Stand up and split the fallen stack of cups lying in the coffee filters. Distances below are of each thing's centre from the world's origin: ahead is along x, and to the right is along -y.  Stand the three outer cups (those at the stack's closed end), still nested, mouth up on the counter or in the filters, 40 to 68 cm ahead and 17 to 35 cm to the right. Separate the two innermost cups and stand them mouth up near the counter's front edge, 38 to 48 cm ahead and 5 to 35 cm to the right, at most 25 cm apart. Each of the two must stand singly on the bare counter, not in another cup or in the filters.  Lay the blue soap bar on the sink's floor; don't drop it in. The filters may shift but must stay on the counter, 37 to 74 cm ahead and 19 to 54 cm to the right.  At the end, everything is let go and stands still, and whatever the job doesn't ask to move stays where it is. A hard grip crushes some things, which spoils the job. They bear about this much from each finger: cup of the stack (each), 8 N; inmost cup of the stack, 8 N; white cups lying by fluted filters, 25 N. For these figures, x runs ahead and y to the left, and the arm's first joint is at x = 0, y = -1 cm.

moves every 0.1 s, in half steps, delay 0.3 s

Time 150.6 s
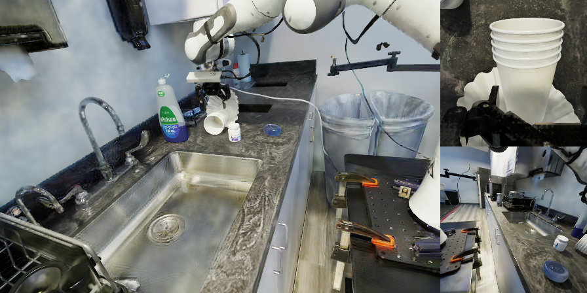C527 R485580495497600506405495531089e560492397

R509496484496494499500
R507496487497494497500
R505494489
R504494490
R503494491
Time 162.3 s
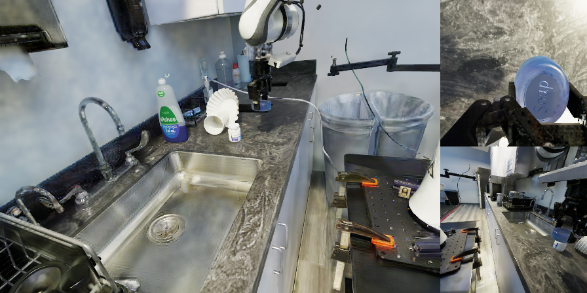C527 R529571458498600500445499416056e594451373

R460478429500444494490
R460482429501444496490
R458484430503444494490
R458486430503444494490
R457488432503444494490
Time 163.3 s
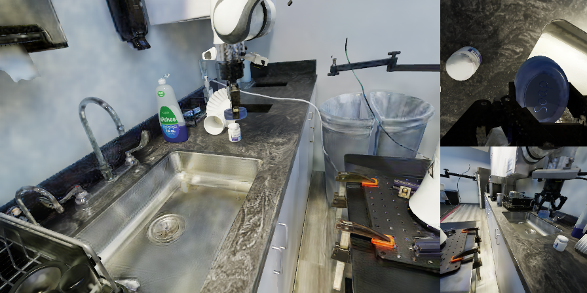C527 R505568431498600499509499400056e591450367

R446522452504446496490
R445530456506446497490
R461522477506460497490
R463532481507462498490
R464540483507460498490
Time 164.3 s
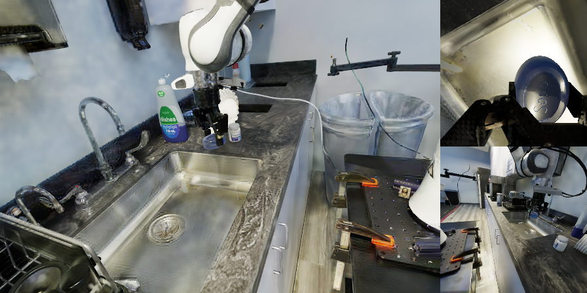C527 R486581410500600497564498423056e579455367

R480554501506478500490
R480560503506478500490
R482570502506476500490
R483556503506480500490
R483560503506480500490
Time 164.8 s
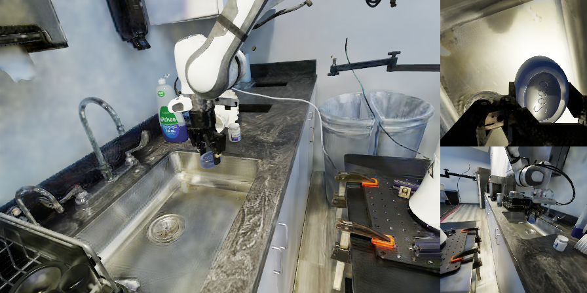C527 R482595405500600497576499436056e571461370

R482564502506480500490
R480572501506478500490
R483556503506482500490
R483562506506482500490
R482566508506482500490
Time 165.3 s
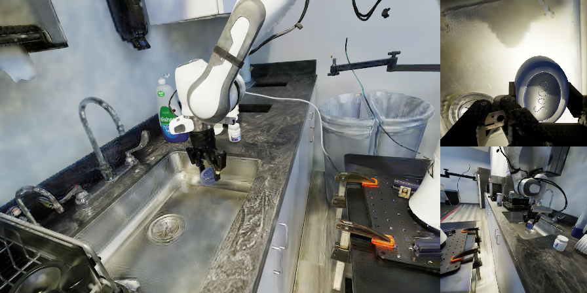C527 R480609403500600497584499445056e563468373

R482576505506482500490
R483560506506484500490
R486558509506488500490
R488552513507492501490
R489546514507494501490
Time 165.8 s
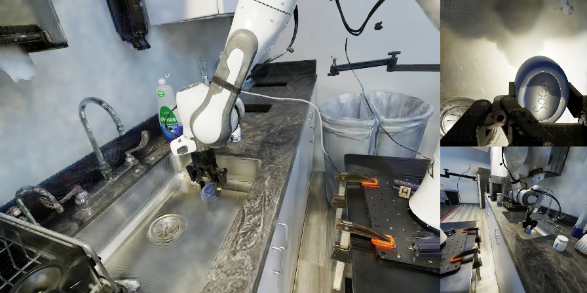C527 R478624401501600497588498453056e557477375

R490540513507496501490
R492530514506496500490
R491522516506496500490
R492514517506496500490
R492510517507496501490
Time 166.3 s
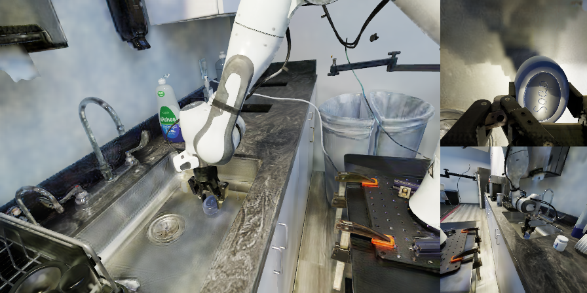C527 R477635400500600497589499455056e552484377

R495510517507496501490
R496508516506496500490
R496508516506496500490
R498506517507496498490
R499506516507496498490
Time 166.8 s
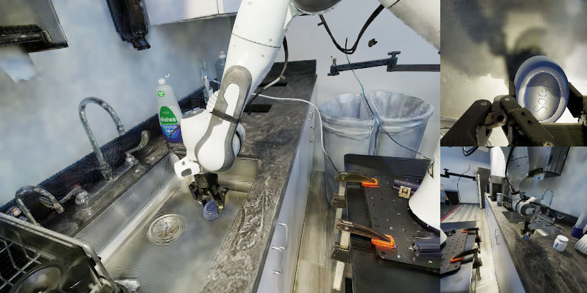C527 R477639400500600497589499455056e550487378

R499506516507496498490
R499506516507496498490
R500506514507496498490
R502506516507496498490
R502506516
R502506513
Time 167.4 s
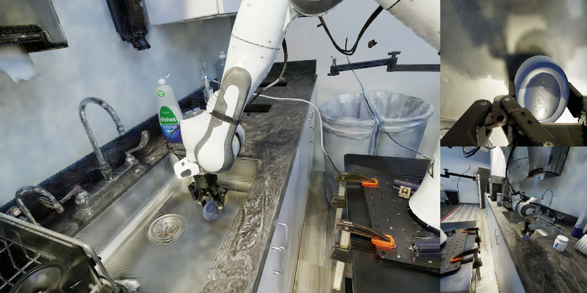C527 R476640400500600498589499455056e550488378

R503506511
R503506511
R503506511
R503504506503502500520
R500502500503502500520
R501470501507502498520
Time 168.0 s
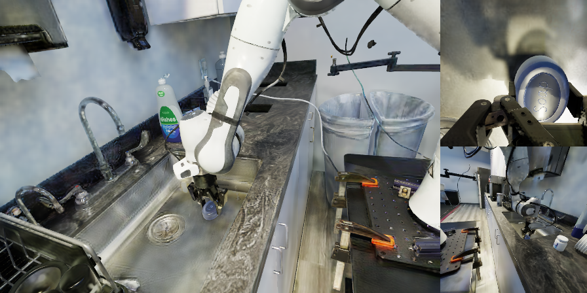C527 R476640401500600499590500457056e550488378

R500434503513500495512
R498394528524498492500
R503362552534498488500
R512348577542498482500
R518346594545500479500
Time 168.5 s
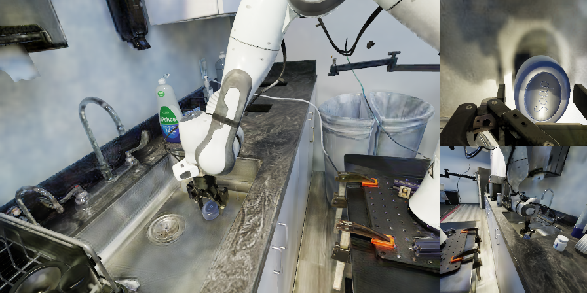C527 R475638402500600503591501458076e550487375

R521354603547500479460
R521364605547500479460
R520376604549500480460
R519382603549500480460
R516390600549500480460
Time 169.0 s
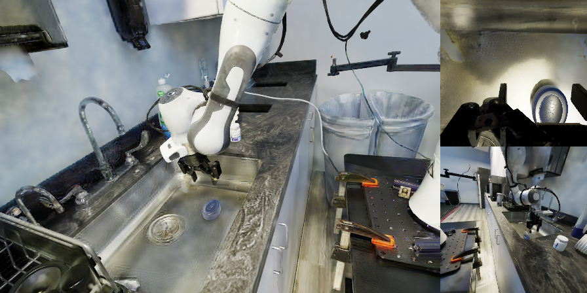C527 R474614419509595531593503464062e552478365

R514394596550502482460
R511400596550502482469
R510406595552500480480
R510420597550500482490
R513430597549500483500
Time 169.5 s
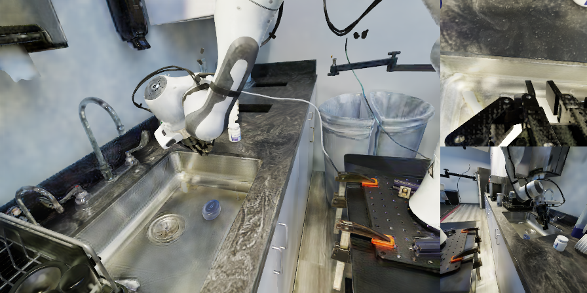C527 R475596437517579558595503469010e551477358

R512448577539502488500
R518464577537504490500
R519474573534504491500
R522478573532504492500
R520480557525504494500
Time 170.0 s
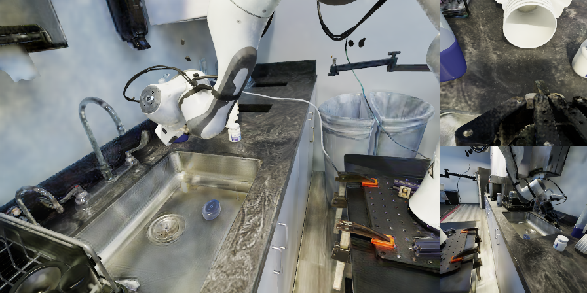C527 R475587452521561576596501473000e548480355

R517482549524504495500
R517480541520504497500
R515480536518504498500
R517480532517506500500
R516480529516506498500
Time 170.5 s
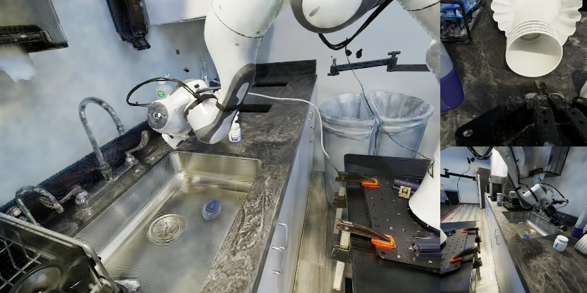C527 R477587463523548585597499475000e544487354

R515480528514506500500
R515480528514506500500
R516480526514504500500
R515480522513506501500
R515480517510506501500
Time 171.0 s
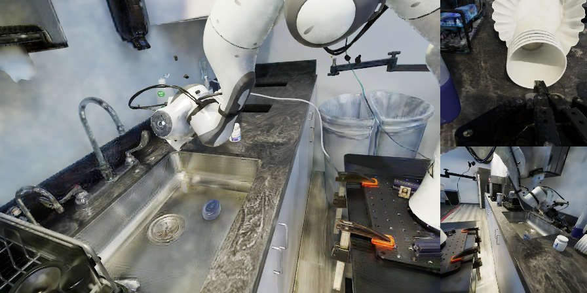C527 R478588467523542588597498475000e543491354

R512478511507506501500
R512476508506506503500
R513476507506506503500
R514476508506506503500
R511480505504506501500
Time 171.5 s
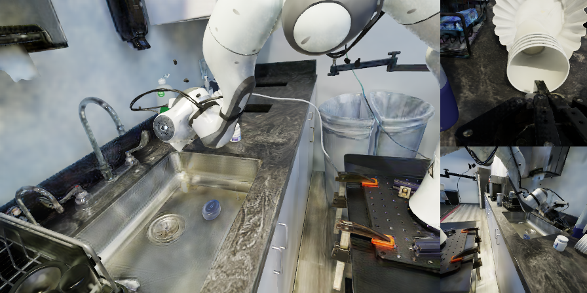C527 R479588469523539589597498476000e542492354

R510486501
R507492498
R504496496
R503498497
R503498497
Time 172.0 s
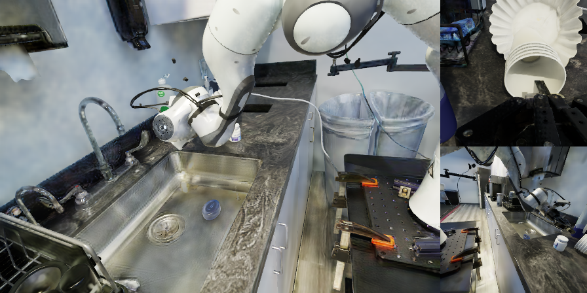C527 R480586470525536590596499473000e542492354

R503500497
R504502496
R504504496
R504506496
R503504497
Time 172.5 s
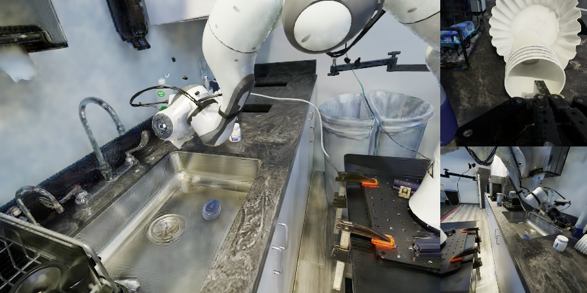C527 R480585470525537590596500473000e542492354

R503504497
R501502499
hold
hold
hold
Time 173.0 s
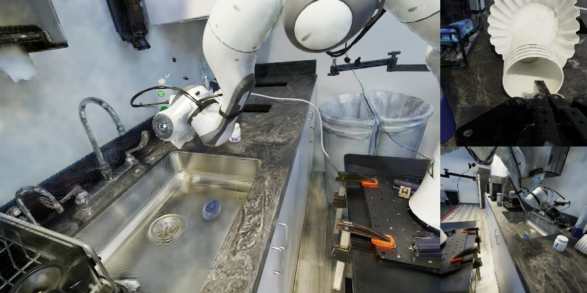C527 R480585469525537589596500473000e542492355

hold
R505514527500502500500
R510528551500506500500
R516542576500508500500
R514554593501508501500
R502550576
R497554574
R492556570
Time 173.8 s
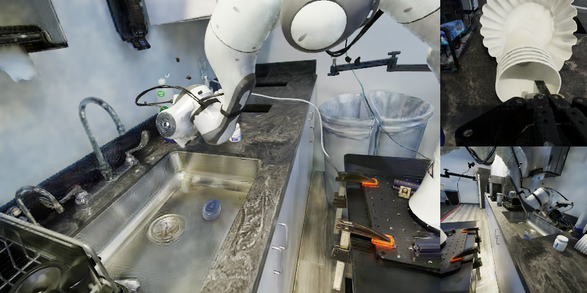C527 R484587475528538588595499470000e542493358

R489562561
R487566554
R483570539
R477570525
R474568514
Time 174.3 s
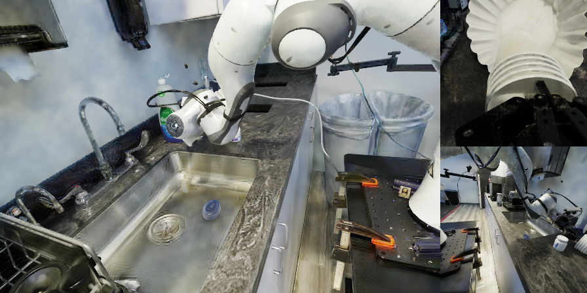C527 R489594487531537587594499467000e541500366

R473566505
R476556499
R480556492
R480556484
R480556478
